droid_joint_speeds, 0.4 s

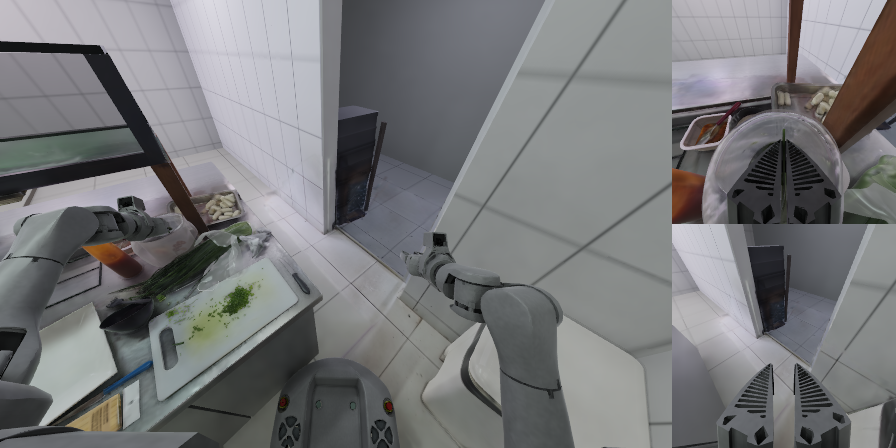R joints -70 -5 4 -150 26 -79 -23, 499 -238 128, 77 -4 -64, -5 -100 0, 37. L joints 47 51 -19 -81 -57 53 14, 594 705 120, 65 35 -67, 47 -88 0, 4. Base. Camera 64 27 654, 74 0 -67, 3 -100 2

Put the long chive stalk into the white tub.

[0.00, 0.00, 0.00, 0.00, 0.00, 0.00, 0.00, 0.68, -0.05, 0.01, 0.04, 0.05, 0.01, 0.02, -0.02, 0.85, 0.000, 0.000, 0.000]
